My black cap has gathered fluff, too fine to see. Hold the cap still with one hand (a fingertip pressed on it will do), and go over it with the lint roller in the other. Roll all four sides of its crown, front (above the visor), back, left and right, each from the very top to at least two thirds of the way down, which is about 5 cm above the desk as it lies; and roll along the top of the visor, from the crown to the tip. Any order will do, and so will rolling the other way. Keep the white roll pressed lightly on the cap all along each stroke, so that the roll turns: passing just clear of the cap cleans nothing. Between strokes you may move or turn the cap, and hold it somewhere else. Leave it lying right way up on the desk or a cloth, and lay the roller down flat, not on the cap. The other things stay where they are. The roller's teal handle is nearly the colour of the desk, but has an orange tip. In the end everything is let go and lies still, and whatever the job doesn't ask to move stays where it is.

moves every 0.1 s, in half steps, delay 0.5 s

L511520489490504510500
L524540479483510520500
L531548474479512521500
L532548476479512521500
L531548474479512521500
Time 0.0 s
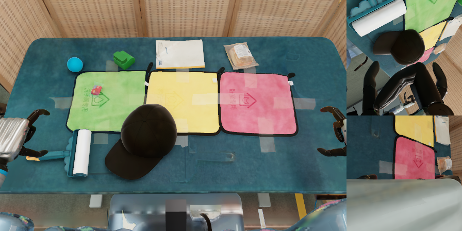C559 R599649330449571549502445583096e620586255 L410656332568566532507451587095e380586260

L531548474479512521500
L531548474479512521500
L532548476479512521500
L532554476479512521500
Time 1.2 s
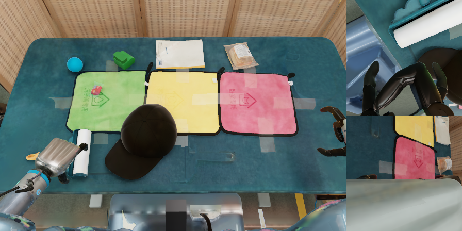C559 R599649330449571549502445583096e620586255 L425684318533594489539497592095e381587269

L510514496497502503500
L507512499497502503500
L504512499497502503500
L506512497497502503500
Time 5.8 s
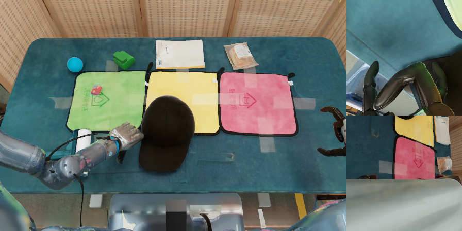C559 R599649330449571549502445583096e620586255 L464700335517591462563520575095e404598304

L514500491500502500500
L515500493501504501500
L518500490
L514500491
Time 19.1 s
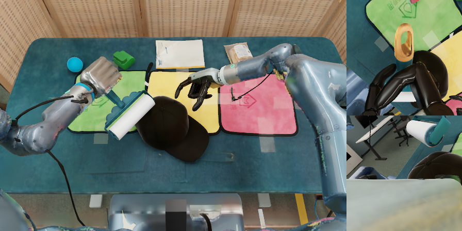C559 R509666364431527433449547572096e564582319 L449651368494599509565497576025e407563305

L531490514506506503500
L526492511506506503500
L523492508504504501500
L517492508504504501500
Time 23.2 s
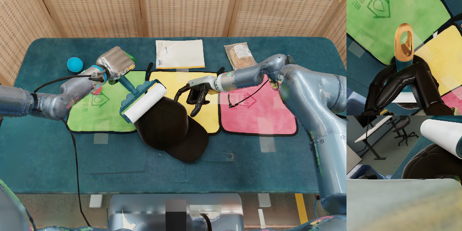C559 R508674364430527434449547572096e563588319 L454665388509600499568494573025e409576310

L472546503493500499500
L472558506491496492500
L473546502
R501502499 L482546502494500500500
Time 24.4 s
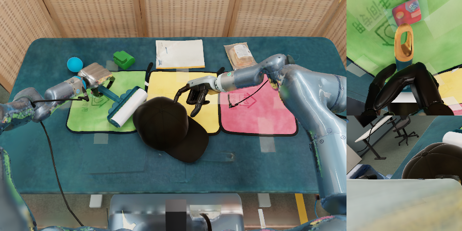C559 R508674363431527433449547572096e563588319 L435692394528594482557499582025e412601309

L528428505506506503500
L538430498510508507500
L537446494506504503500
L525452488506500506500
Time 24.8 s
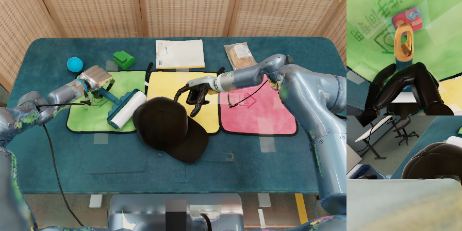C559 R508674363431527433449547572096e563588319 L433695394525595483557500582025e413602309

L531448483509502508500
R501504499 L535454484506500500500
R501504499 L534454483506500503500
R501504499 L538448481511506511500
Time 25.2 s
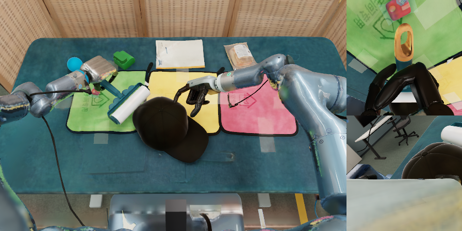C559 R508674363431527433449547572096e563588319 L440681394519597487562498578025e407592308

L547448484511506508500
R501504499 L544452484514506511500
R501504499 L548450480517510517500
R501504499 L544458484514508514500
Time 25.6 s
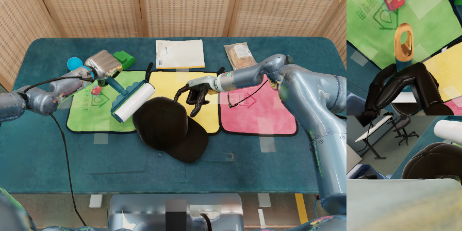C559 R508674364431527433449547572096e563588319 L444672391510599494565498576025e404584306

R501504499 L545468477516508513500
R501504499 L551470468519510515500
R501504499 L553474466514510514500
R501504499 L531496483509506508500
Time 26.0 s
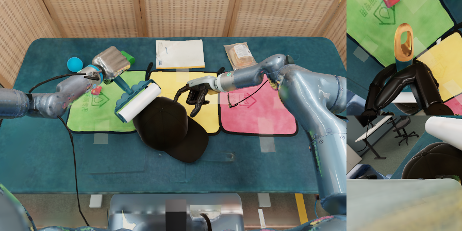C559 R508674364431527433449547572096e563588319 L452663388502600503569497572025e407576309

R501504499 L511516494507502504500
R501504499 L521506476511500511500
L536490454516502515500
L539494457507504510500
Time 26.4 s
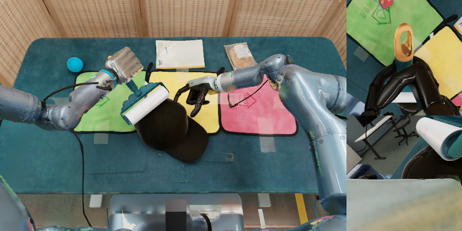C559 R508674364431527433449547572096e563588319 L463655382490598516575497566025e414572312

L541502453506502508500
L546504444510502513500
L539512454503504506500
L538516456504504507500
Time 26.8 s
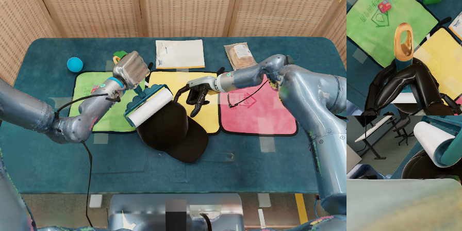C559 R508674363431527433449547572096e563588319 L467654378482595527575495566025e419576315

L538510453513502515500
L535516459506504508500
L532522459507502510500
L535522453514502517500
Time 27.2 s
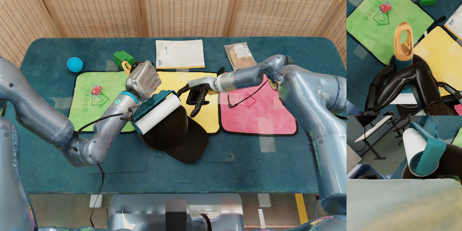C559 R508674363431527433449547572096e563588319 L475653370478592533576495564025e428582319

L532522462507504510500
L525522471507502510500
R503504500 L532526470511502514500
R503504500 L539542463510504515500
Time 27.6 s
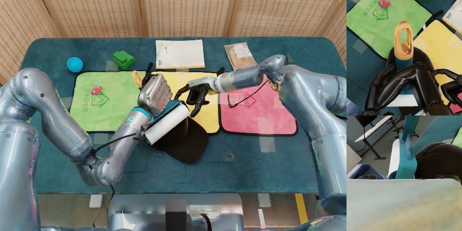C559 R508674363431527433449547572096e563588319 L480654364472587540577495564026e436591320

R501504499 L532544467513502515500
R501504499 L524550476510500513500
R501504499 L518556481507500510500e518560462
R501504499 L508534489506502508500e503540475
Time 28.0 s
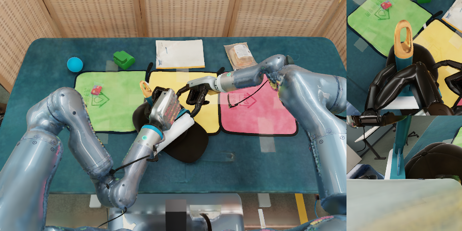C559 R508674364431527433449547572096e563589319 L487659356465580548578497562026e448604317

R501504499 L500516492
L510516482491500497500
L518524470483500489500
L525532463477502486500
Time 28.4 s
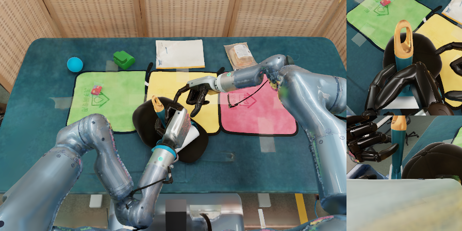C559 R508674364431527433449547572096e563589319 L492668351459574553578499562026e456615311

L525532463477502486500
L524532464479502487500
L522530466480500489500
L513508476489500497500
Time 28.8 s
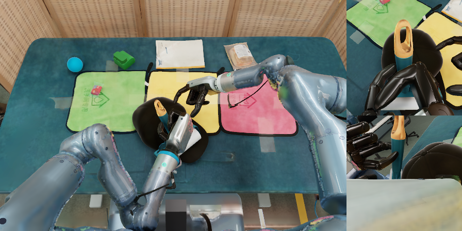C559 R508674363431527433449547572096e563589319 L494671349460575553578498562025e457619309

L504488487499502504500
L497480500507502507500
L497478506509502506500
L499482504507502507500
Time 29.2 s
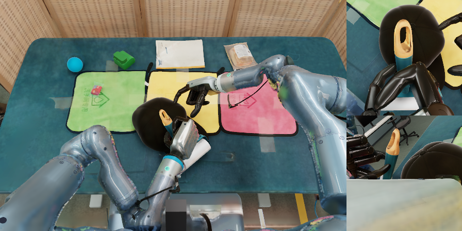C559 R508674363431527433449547572096e563589319 L500676342469586541578498562025e456620308

L500484503506502506500
L500486503504500504500e496504499
L499486504506500506500e496504499
L497490503506500503500
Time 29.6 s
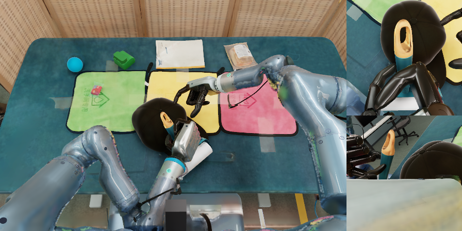C559 R508675363431527433449547572096e563589319 L499673341467584542578500562025e457620308

L499492501
L500496500
hold
hold
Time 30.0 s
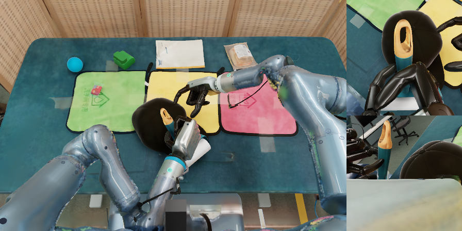C559 R508675363431527433449547572096e563589319 L499670342464581546578500562025e457620308

hold
R506478503 L499474521510502507500
R510456504 L496450544518502513500
R533468515507498496500 L496448547518500513500
